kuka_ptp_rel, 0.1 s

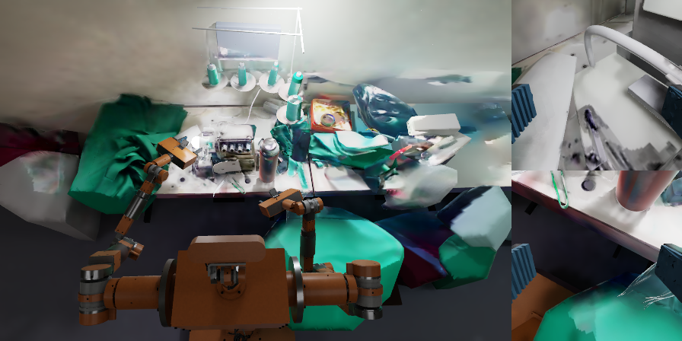R joints 115 -97 -97 -118 8 110 -15, 423 -143 134, 51 27 -82, 47 -88 0, 87. L joints -115 -79 119 -91 -25 47 12, 715 224 134, 74 -47 -49, -59 -80 -13, 88. Camera -120 -44 1336, 50 -3 -87, -2 -100 2

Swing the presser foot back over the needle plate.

R: GRIP(87.6)
L: PTP_REL {A1 -0.01, A2 -0.10, A3 0.03, A4 0.00, A5 0.12, A6 0.04, A7 -0.05}
L: GRIP(88.0)
